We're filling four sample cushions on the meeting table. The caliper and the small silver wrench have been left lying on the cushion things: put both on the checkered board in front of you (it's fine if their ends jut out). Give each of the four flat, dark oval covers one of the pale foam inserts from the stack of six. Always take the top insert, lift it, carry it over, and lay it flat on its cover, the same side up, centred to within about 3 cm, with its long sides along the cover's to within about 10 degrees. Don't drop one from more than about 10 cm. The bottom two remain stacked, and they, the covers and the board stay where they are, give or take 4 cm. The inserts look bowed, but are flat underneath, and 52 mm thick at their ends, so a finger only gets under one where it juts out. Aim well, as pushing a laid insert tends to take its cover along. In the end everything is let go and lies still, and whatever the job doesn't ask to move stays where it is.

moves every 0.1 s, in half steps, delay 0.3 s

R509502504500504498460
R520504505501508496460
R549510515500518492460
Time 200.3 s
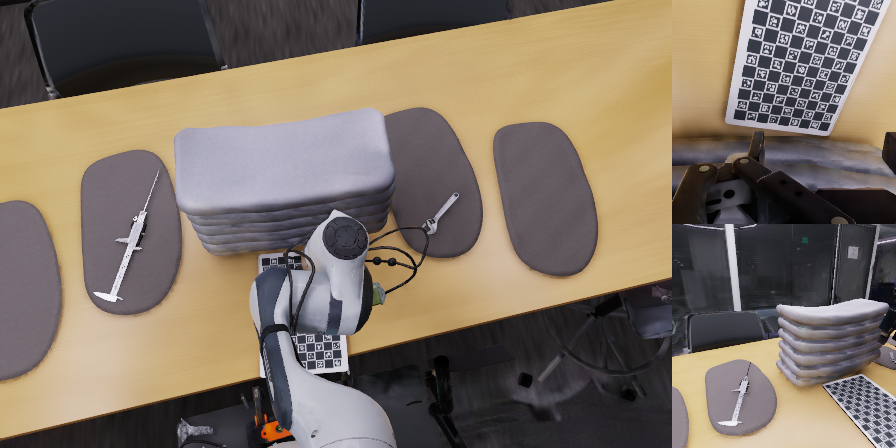C565 R494768342484597516405489469087e509678214

R576514523501530487467
R614522536503544479477
R639528544504554474487
R657534552503562470500
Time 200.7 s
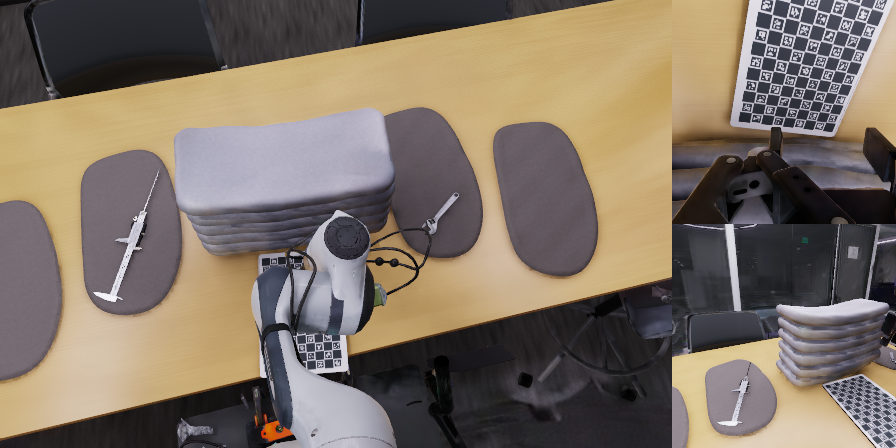C565 R498769342486598517404491475055e507677215

R664538556501566471500
R666540564496566476500
R666540571491566482500
R662544582486564493500
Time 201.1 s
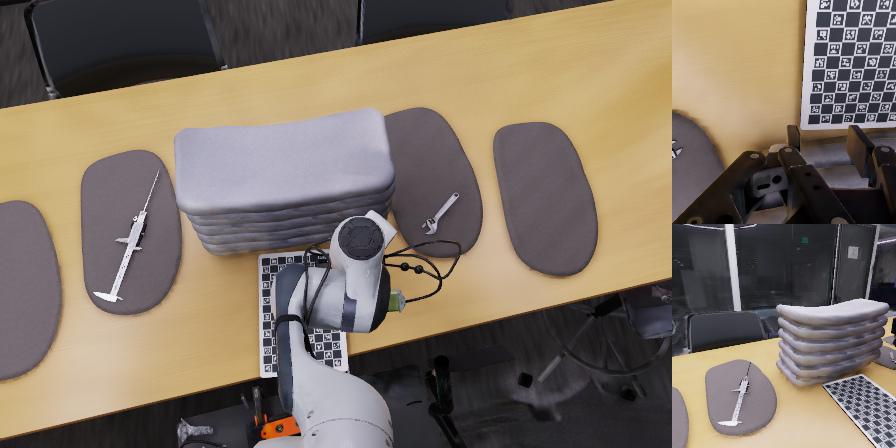C565 R519773347504598520400503503041e502674222

R661548592482562502500
R657556604477560514500
R654562608473558523500
R640572616474552527500
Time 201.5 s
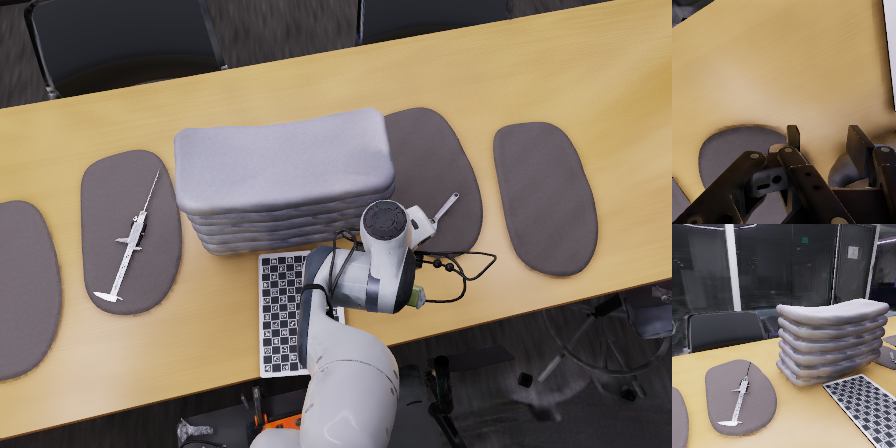C565 R542779355514598513406509534041e501670242

R628578625478546526500
R603590635484536520500
R584598642489526515500
R562604645496516509500
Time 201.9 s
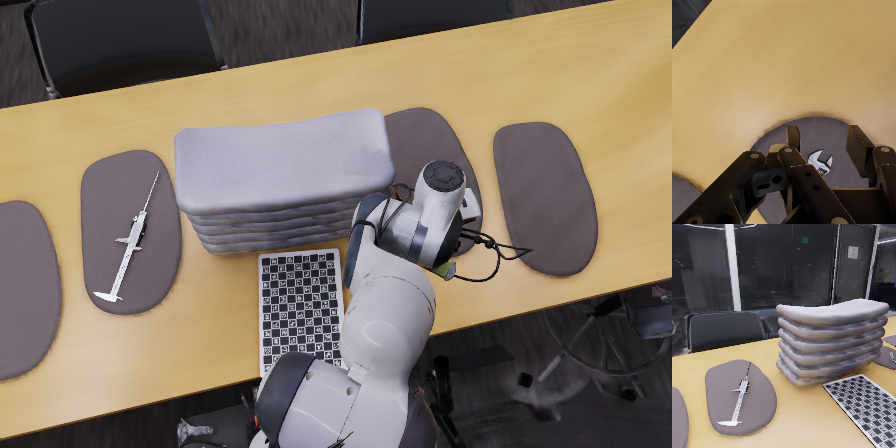C565 R562787367505600500418504557041e510673269

R548606645501510504500
R536594629504508501500
R527580619506506499500
R521556594506504499500
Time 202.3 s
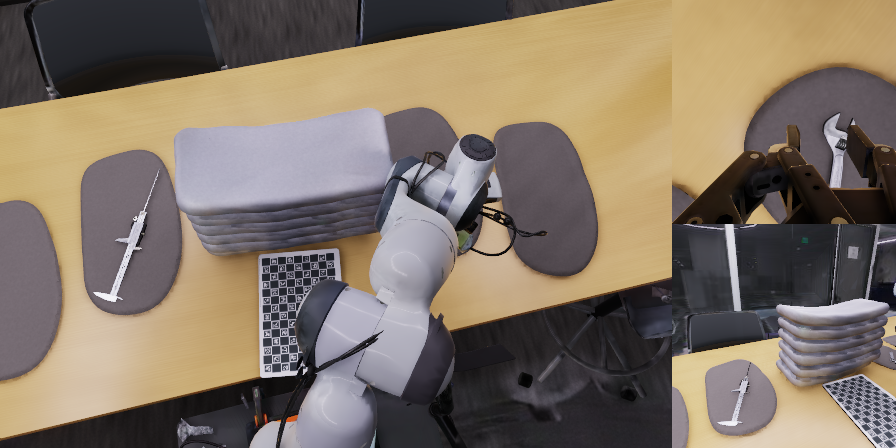C565 R572802385499600496423502564041e518684292

R514536573506504499500
R509524551
R502524534
R498522525
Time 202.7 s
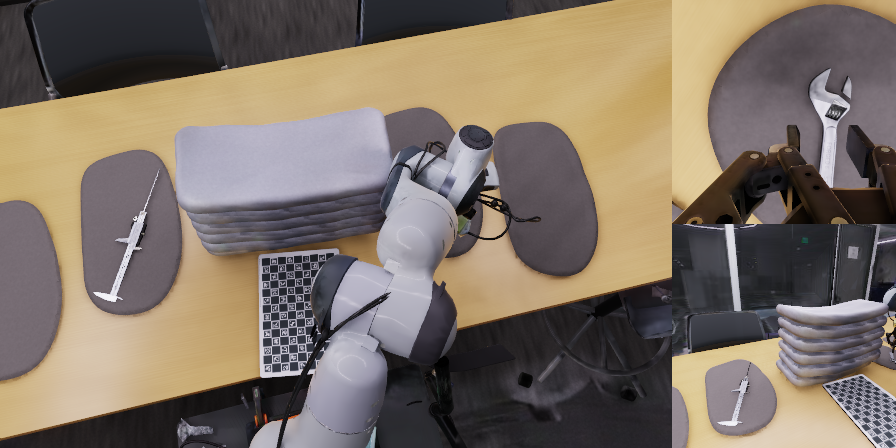C565 R576811398500600498424501565041e522694304

R497518519
R496516517
R494514516
R495512514
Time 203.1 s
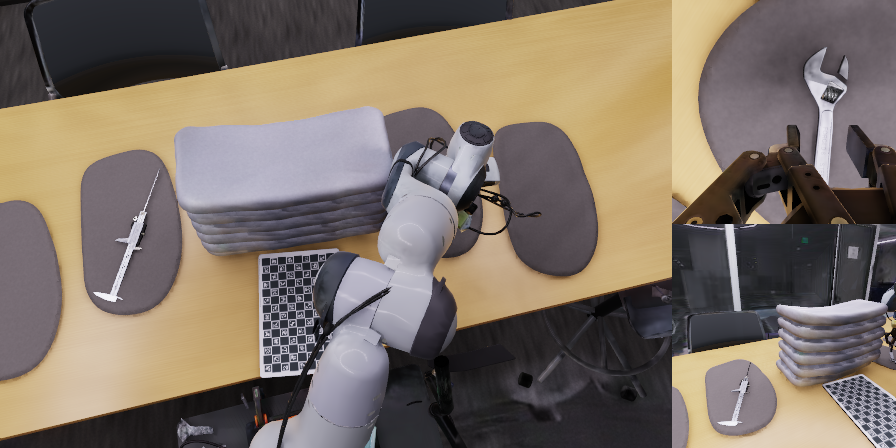C565 R577812400501600499424501565041e523696306

R495510512
R496506507
R497502505
hold
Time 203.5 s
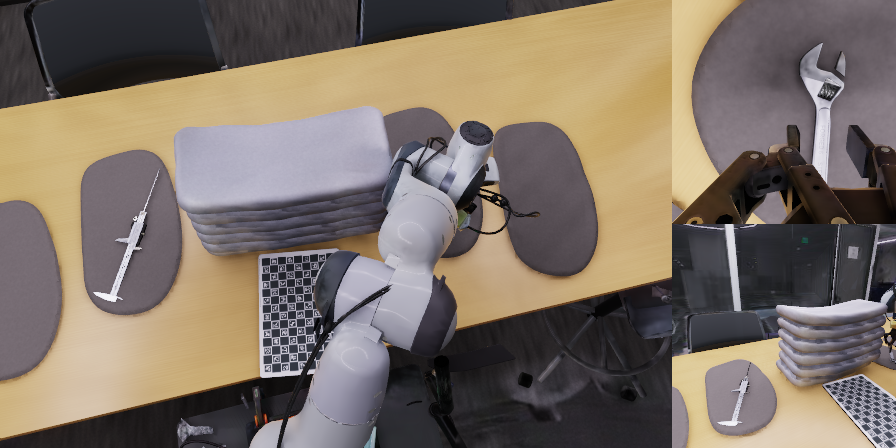C565 R576813402500600499425501566041e523697307

hold
hold
hold
hold
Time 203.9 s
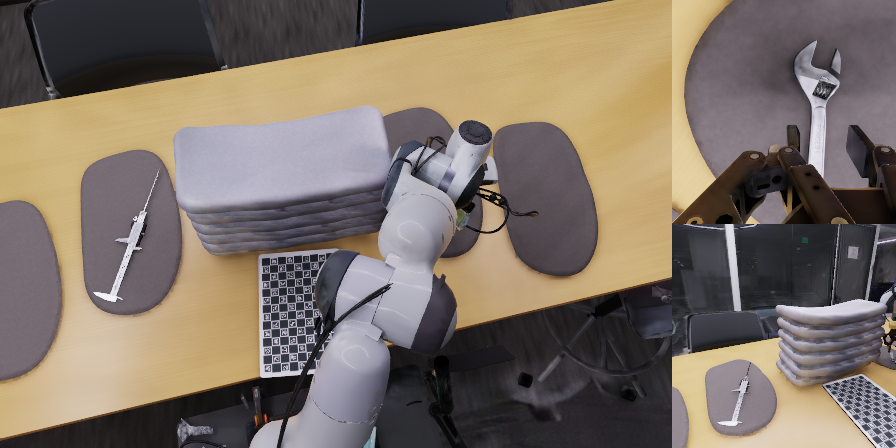C565 R576814403500600499425500566041e524698307

R500500498501498506492
R500502498500498510492
R500504500500498518494
R502504501500496527500
R506508499498496527500
R510512498499494523500
R512514497499494515500
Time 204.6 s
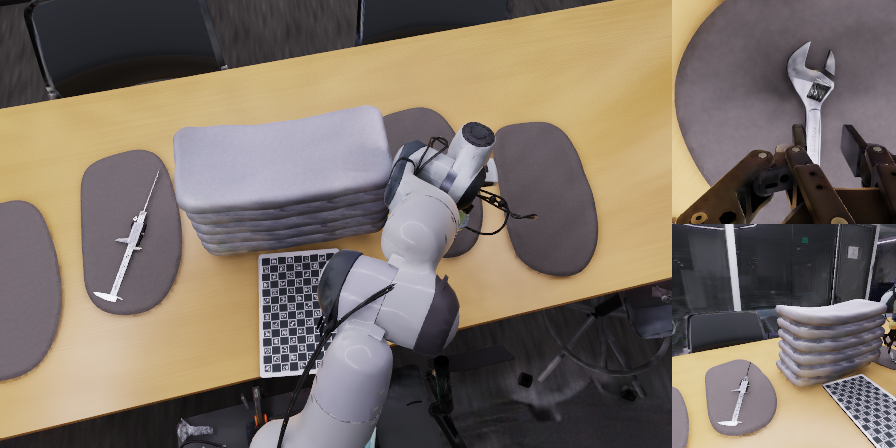C565 R575816403494600501426495567033e526700308

R507514496498494511500
R503508497498496507500
R503502495499496504500
R503500495499496504500
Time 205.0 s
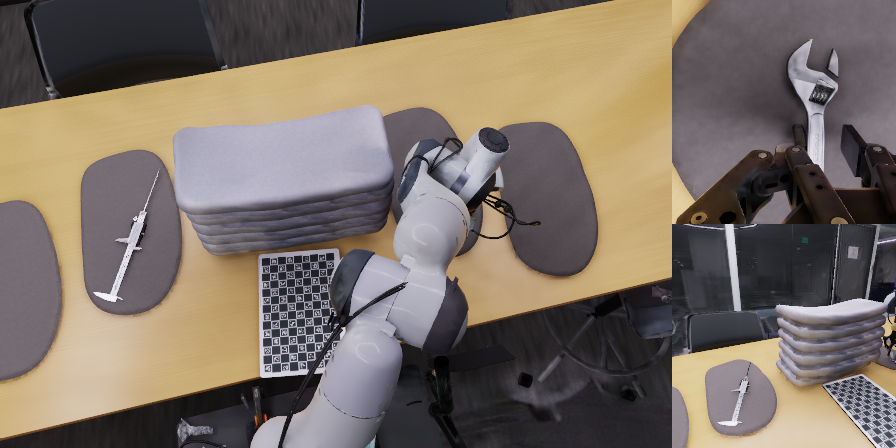C565 R575820404486599501427489567033e529703309

R503504495499496504500
R503506495499496504500
R503508495499496504500
R503508495499496504466
R503508495499496504466
R501508496499496504469
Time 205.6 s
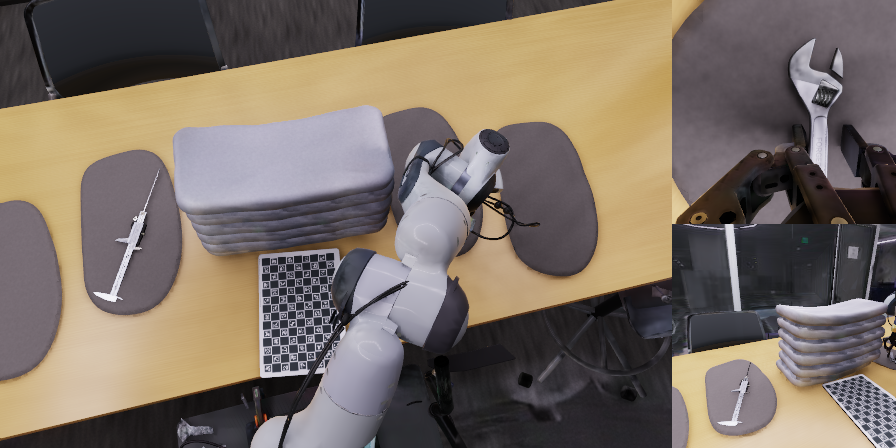C565 R575821404486599500427489567033e530704310

R496508499499494504479
R495508497499494504485
R495508497499494504485
R495508497499494504485
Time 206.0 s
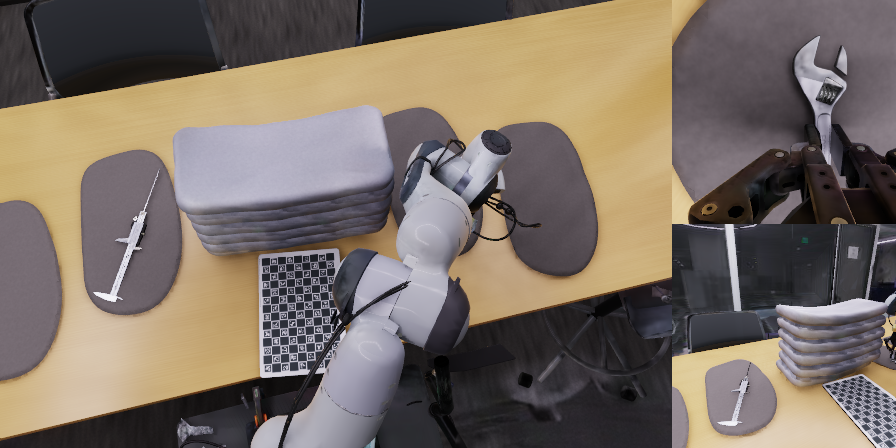C565 R576821403486599500427489567015e530704310

R495508497499494504490
R495508497499494504490
R495508497499496504490
R495508497499496504490
R495508497499496504490
R495508497499496504490
R495508497499496504490
R495508497499496504490
R495508497499496504490
R495508497499496504490
R495508497499496504490
R495508497499496504490
R495498497499496504490
R495488497499496504490
R495464495499496504490
R494440491499496504490
R483420463502500508490
R473402432502506510490
R457396383505514513490
R443394337508520515490
R428402314507524513490
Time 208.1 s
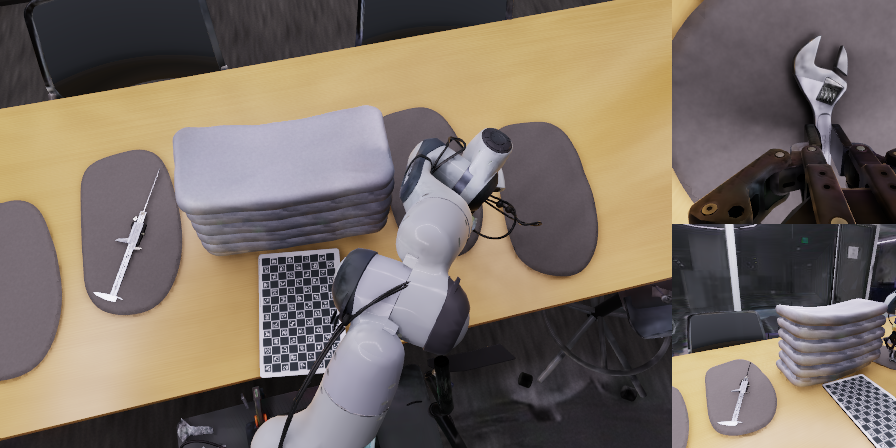C565 R575818403484599502427487568015e529701307

R414410303509526510490
R391422315506526509490
R373434327505528505490
R354446349502530501490
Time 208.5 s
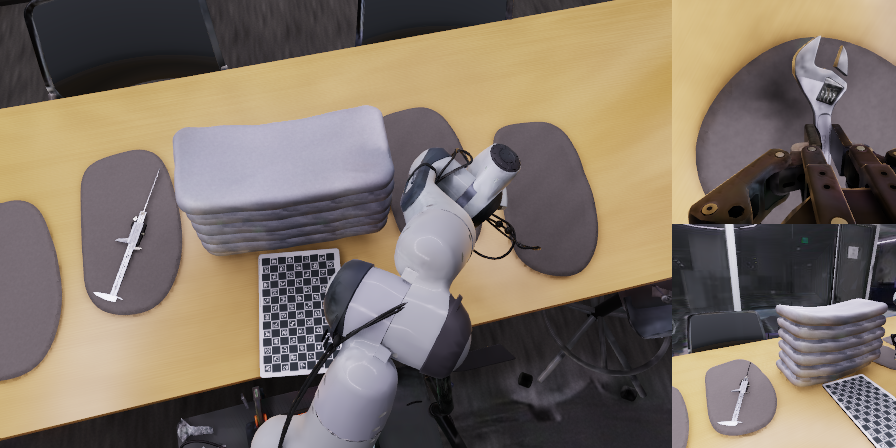C565 R569809387478597506436481575015e524688295

R338456369501532498490
R322464389501532496490
R318470403499532494490
R319478419499530494490
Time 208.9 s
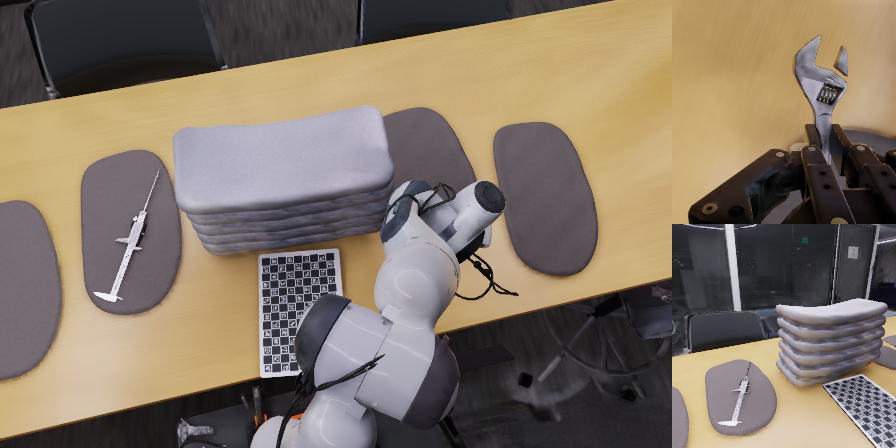C565 R551805367478597508448481583015e515676278

R324482430499530494490
R329490443498530492490
R332494455498528492490
R347502465498526492490
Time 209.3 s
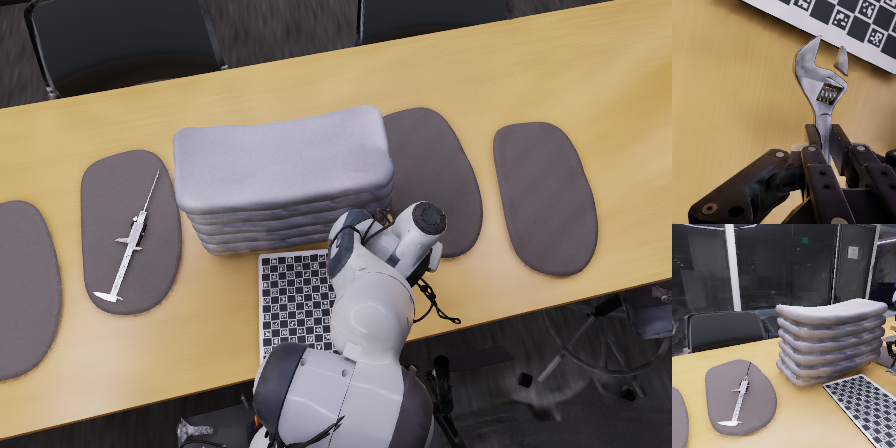C565 R523806358481598508461485591015e505671265

R361508472499524494490
R408524479501518496490
R451536483501512496490
R487540489501508498490
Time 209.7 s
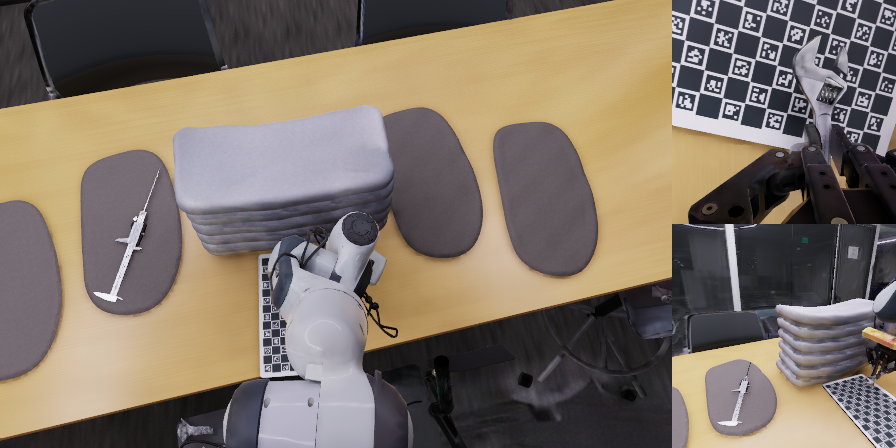C565 R497809355485599508472488595015e499670261

R504540493
R510530498
R506520499
R506508499
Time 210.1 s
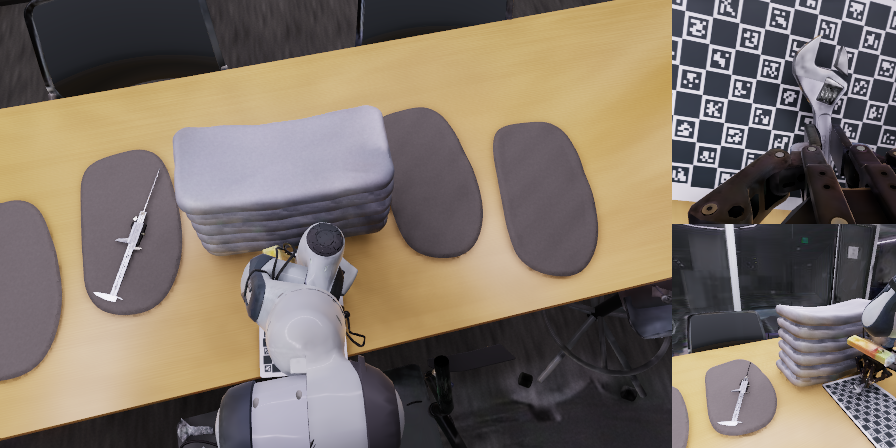C565 R490815353487599508476489596015e497670264

R504500501
R504492501
R504490499
R504490499
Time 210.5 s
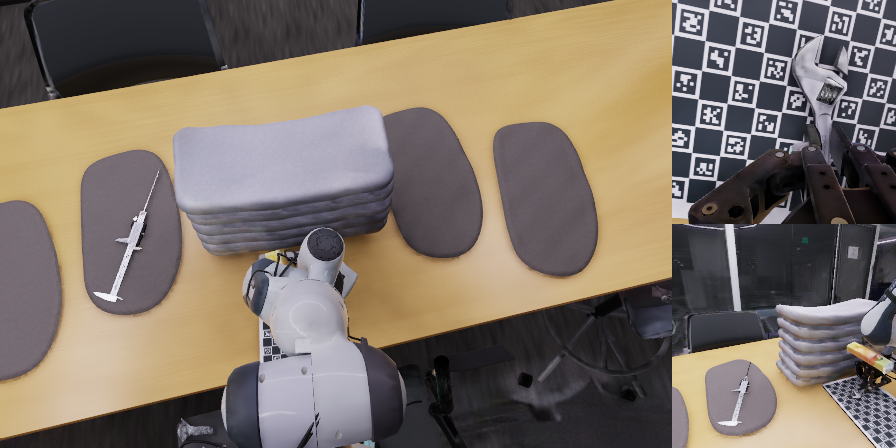C565 R490819353487599508477489597015e498671268

R504490499
R504490499
R504490499
R503490497
R503490497
R503490497
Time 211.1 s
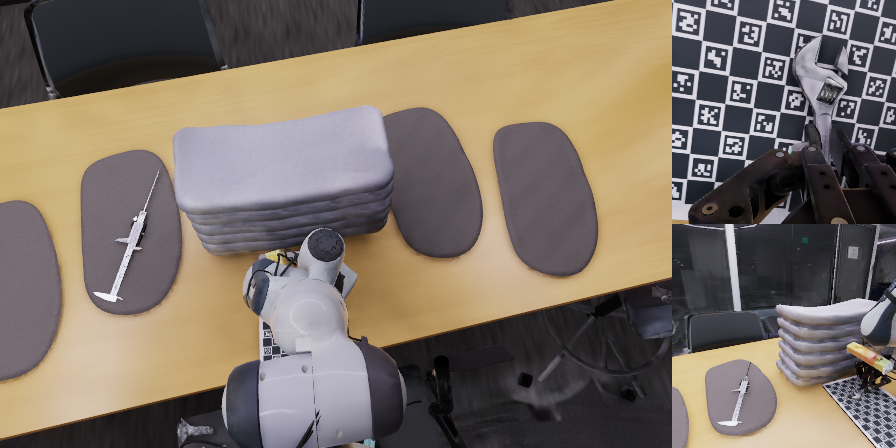C565 R490819353487599509478489597015e498671269

R503490497
R501492496
R501494494
R500498492
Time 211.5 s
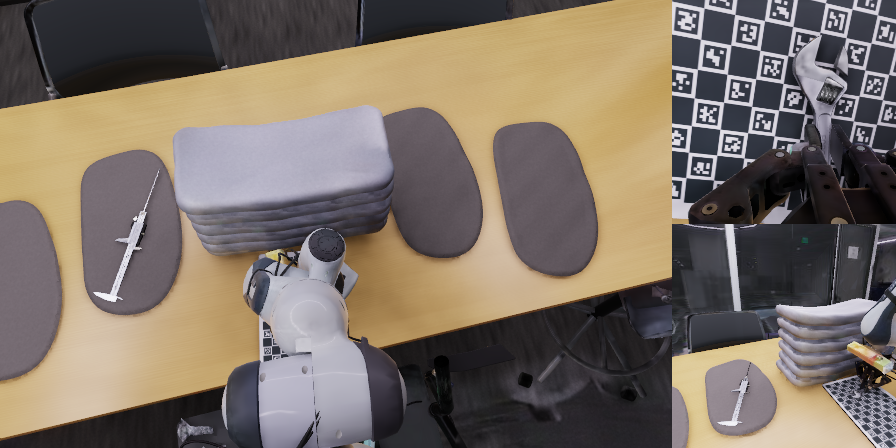C565 R491819353487599509477488597015e498671268

R500500492
R501502496
hold
hold
